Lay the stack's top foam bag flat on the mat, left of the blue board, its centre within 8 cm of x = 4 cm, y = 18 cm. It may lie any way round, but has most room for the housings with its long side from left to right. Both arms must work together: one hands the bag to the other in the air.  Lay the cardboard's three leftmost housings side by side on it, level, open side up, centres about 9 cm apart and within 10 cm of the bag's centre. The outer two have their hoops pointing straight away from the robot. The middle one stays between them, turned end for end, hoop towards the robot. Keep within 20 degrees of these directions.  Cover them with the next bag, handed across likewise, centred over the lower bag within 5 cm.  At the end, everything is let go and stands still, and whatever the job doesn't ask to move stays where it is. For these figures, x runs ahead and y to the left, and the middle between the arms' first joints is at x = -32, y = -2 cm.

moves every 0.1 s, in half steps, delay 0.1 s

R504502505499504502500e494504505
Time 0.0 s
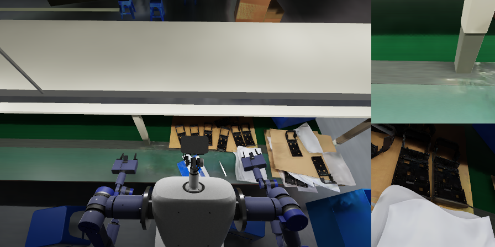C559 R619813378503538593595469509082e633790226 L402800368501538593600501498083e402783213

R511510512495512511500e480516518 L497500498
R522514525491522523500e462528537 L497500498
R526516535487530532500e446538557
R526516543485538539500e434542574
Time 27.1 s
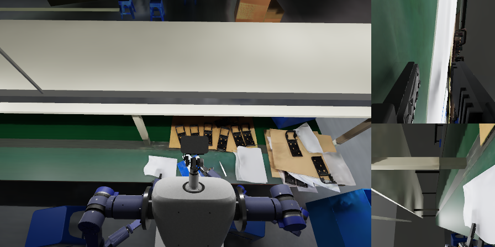C559 R526808347427502569501600498081e653789254 L453842342514529595506404528019e386783220

L499518494490500500500
L498512486493500500500
L498506479
L498504474
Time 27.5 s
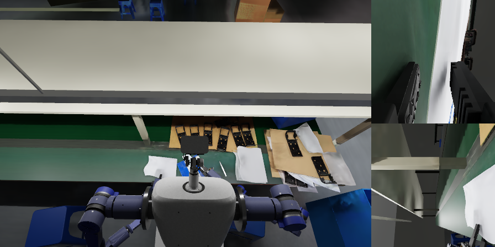C559 R526808347427502569501600498081e653789254 L453843341514532594506405532018e387782217

L497502473
L496504471
L496504471
L495502472
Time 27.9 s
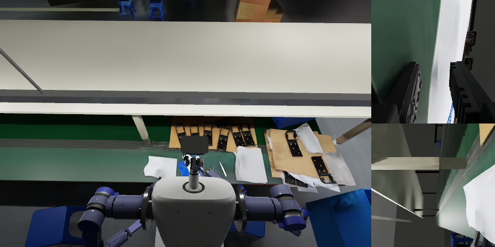C559 R526808347427502569501600498081e653789254 L451844336513532594506405532017e385779215

L496502471
L497500473
L497496476
L498486482
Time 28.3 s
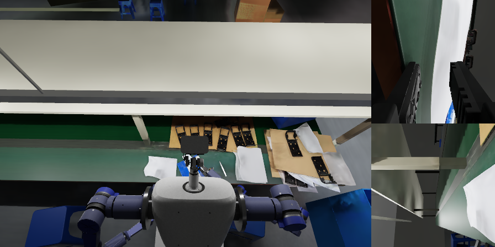C559 R526808347427502569501600498081e653789254 L451844330513533593506406533018e384777213

L498480486
L498478489500500500540
L500476490500500500540
L500476493500500500540
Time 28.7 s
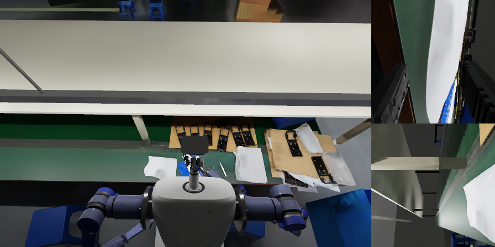C559 R526808347427502569501600498081e653789254 L450839327513534593506406533048e382774210

L500476493500500500534
L499476492500500500517
L499476492
L501486496
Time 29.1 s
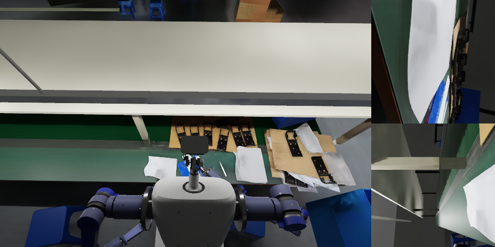C559 R526808347427502569501600498081e653789254 L450834326513533593506406533082e382771208

hold
hold
hold
L505498503502502501500e502502501
L517490517506506499500e504508508
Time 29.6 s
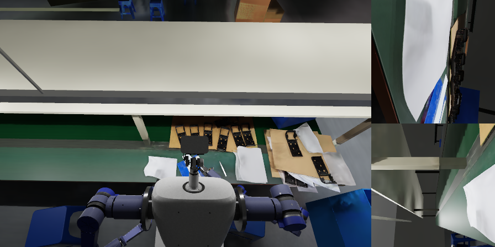C559 R526808347427502569501600498081e653789254 L450833325513533593506406533082e382771207

L536480532511512498500e509518516
L554470545517520500500e513528524
L572462555520526502500e515536530
L584456561524530504500e520542541
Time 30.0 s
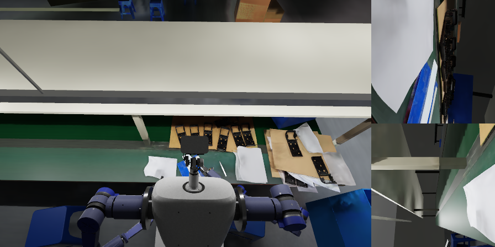C559 R526808347427502569501600498081e653789254 L463827333528523593510403521082e384776212

L594452561525536505500e523546548
L603454559526540508500e526550554
L607458557527540514500e530552565
L606464554528542519500e530552572
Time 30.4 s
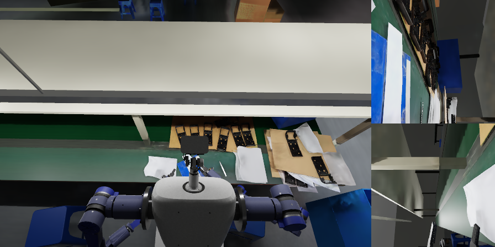C559 R526808347427502569501600498081e653789254 L485818346554508584520402497082e389786224

L601474551526542525500e533550579
L594488551524540532500e534546584
L582498554521536536500e535542590
L567508561519532540500e538536592
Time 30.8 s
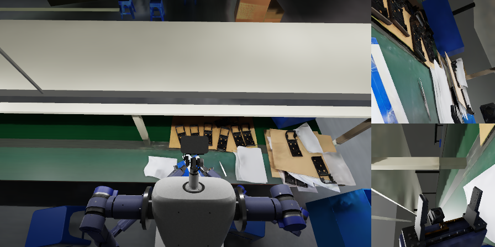C559 R526808347427502569501600498081e653789254 L506815356575510565536411472082e396796241

L550518569520526548500e537530597
L528518578514518546500e535524597
L509518589513512551500e535518597
L491512596512506550500e536512596
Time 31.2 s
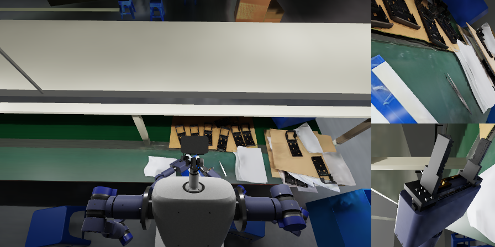C559 R526808347427502569501600498081e653789254 L513821372577533555560434455082e404801261

L479504600513500548500e534506592
L466496601511494544500e530500587
L457484597510490541500e527496580
L453476589509486536500e526492572
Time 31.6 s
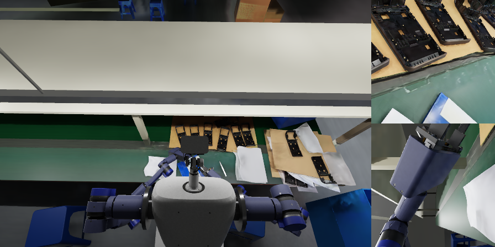C559 R526808347427502569501600498081e653789254 L506821393560552561580462454082e410802279

L454470580508486530500e523492562
L458470568506486526500e519490553
L463470553506488519500e515492542
L472476537505492513500e509494528
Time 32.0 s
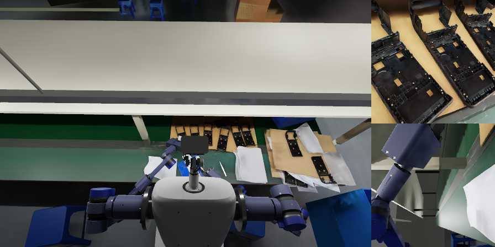C559 R526808347427502569501600498081e653789254 L497815407542559569590482461082e414800290

L484486520503494507500e507496517
L495494507e503498507
hold
hold
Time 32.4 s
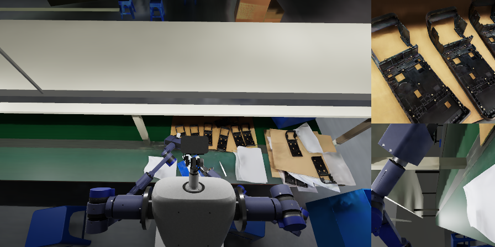C559 R526808347427502569501600498081e653789254 L495814410538559571592485463082e416799293

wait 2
L505510503494498501500e508498510
L514534507486490502500e524492524
L525558510475480504500e545482541
L528570509469470510500e563472556
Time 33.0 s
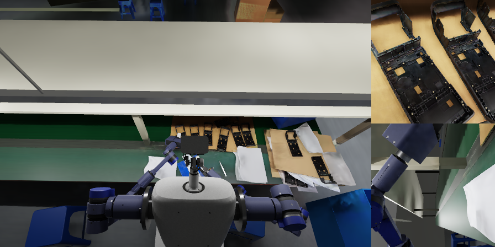C559 R526808347427502569501600498081e653789254 L497822412531568566595482474082e421797298

L525568510468464514500e573464563
L517552507473460518500e578456564
L505534503479458520500e573452556
L496514502487462518500e566454546
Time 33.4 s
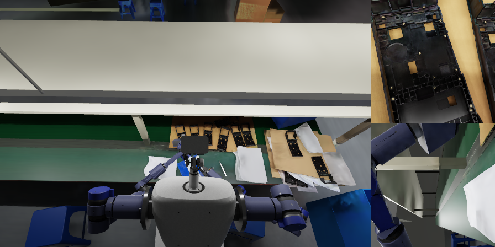C559 R526808347427502569501600498081e653789254 L499835413502584555599492508082e435789310

L493502503493470517500e550462533
L497496500498482510500e532474520
L500496500499494504500e510490507
hold
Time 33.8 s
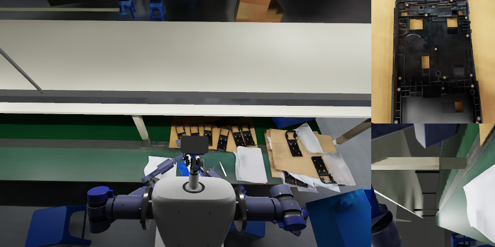C559 R526808347427502569501600498081e653789254 L498835413487585552597501523082e443783315

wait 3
L499502502
L498506503
L498508503500498500500
L498506503
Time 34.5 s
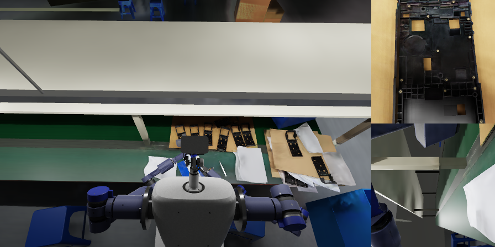C559 R526808347427502569501600498081e653789254 L497836414486585551597502524082e444783316

L499506504
L499506504500498500500e491496513
L498506503e490496515
L497506505500498500500
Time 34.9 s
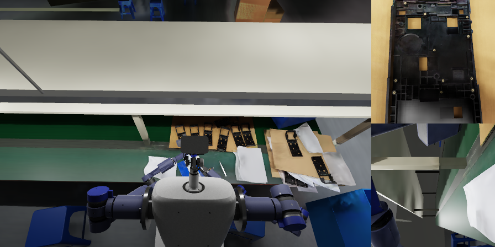C559 R526808347427502569501600498081e653789254 L498837414486585552597501524082e444782317

L497506505
L498506503
L498506503
L498506503500498500500
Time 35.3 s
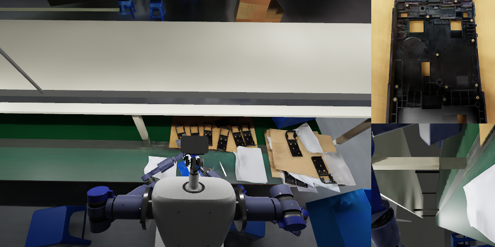C559 R526808347427502569501600498081e653789254 L498838415486585551597501525082e443782318

L499504502
Le494498508
Le493498507
hold
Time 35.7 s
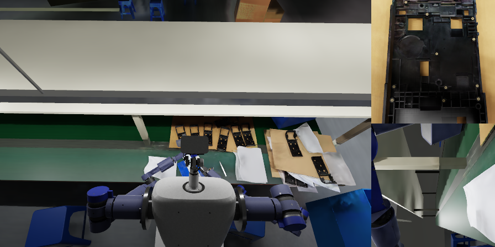C559 R526808347427502569501600498081e653789254 L497839415485585551597501526082e443781319

hold
hold
L499504504
L500508507
L500510507
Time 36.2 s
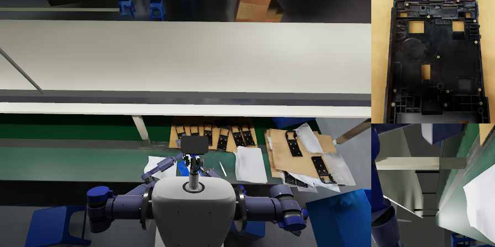C559 R526808347427502569501600498081e653789254 L497840416485585551597501526082e443781320

L499510509
L498514510
L498518510
L498518510
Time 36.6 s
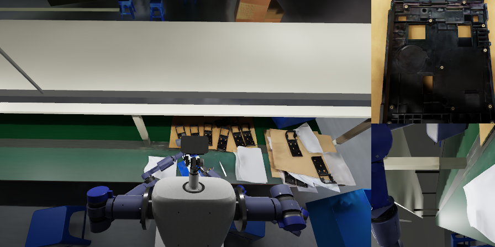C559 R526808347427502569501600498081e653789254 L496843418485585551597501526082e443780321

L498518510
L498510506500498500460e494494513
L499500502500498500460e493496510
L499500502500500500460
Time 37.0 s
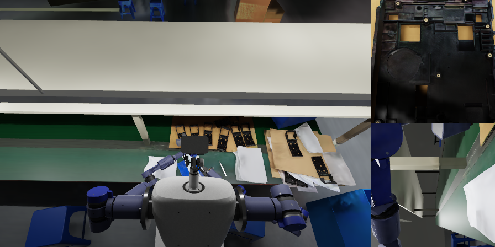C559 R526808347427502569501600498081e653789254 L497845419485585551596501526075e443779322

L500500500500500500460
L500500500500500500460
L500490500
L500478500
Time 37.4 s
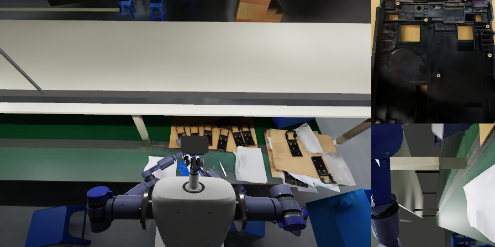C559 R526808347427502569501600498081e653789254 L497845419485585551596501527075e443779322

L500474500
L500474500
L500476500
L500476500
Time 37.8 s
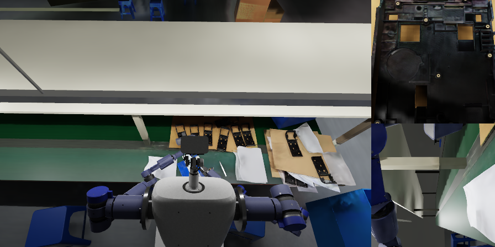C559 R526808347427502569501600498081e653789254 L497839419485584551596501527075e442779323

L500474500
L500474503e489496512
L500474503e488494514
L499474502
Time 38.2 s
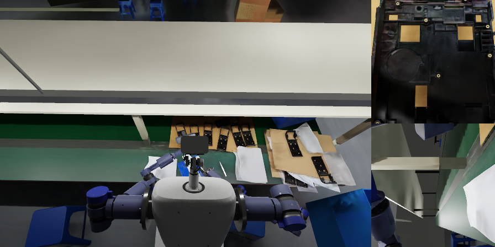C559 R526808347427502569501600498081e653789254 L496834419485585551596501527075e441778325

L500486500
hold
hold
hold
